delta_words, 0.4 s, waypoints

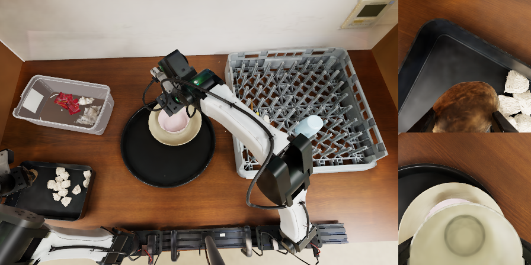R -87 603 361, -37 84 40, 72 -1 70, 75. L -573 708 117, -13 94 31, 91 -1 41, 41. Camera 794, 0 93 37, 100 0 0

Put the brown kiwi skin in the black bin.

R left 10 down 34 near 7 tipnear 2 ccw 2 tipright 1 close 14 L left 13 down 3 away 5 tipaway 2 close 18
